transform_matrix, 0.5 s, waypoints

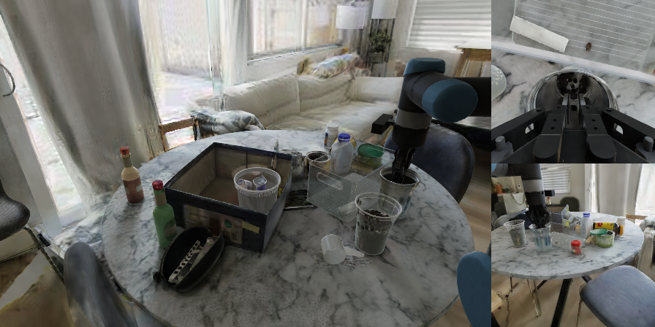R 414 -207 106, 0 0 -100, 26 -97 0, 10. Camera 107 520 520, 71 -53 -46, -61 -79 -3
matrix: 0.966 0.257 -0.004 0.414 0.257 -0.966 0.000 -0.207 -0.004 -0.001 -1.000 0.106; gripper: 0.010

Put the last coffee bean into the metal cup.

matrix: 0.966 0.257 -0.004 0.413 0.257 -0.966 0.001 -0.206 -0.004 -0.002 -1.000 0.101; gripper: 0.000
